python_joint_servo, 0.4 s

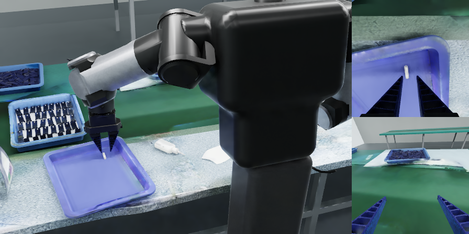R joints -10 -13 5 -90 -18 17 -95, 541 -212 139, 95 15 -27, 15 -99 -3, 103. L joints -42 54 -43 -68 66 74 76, 381 357 36, 0 0 -100, -6 -100 0, 30. Camera -875 506 888, 82 -26 -50, -30 -95 0
right.servo_j([-0.168, -0.218, 0.087, -1.571, -0.321, 0.289, -1.650])
right.gripper.move(0.103)
left.servo_j([-0.733, 0.941, -0.751, -1.183, 1.153, 1.299, 1.321])
left.gripper.move(0.030)

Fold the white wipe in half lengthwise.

left.servo_j([-0.762, 0.954, -0.815, -1.543, 1.098, 1.417, 1.282])
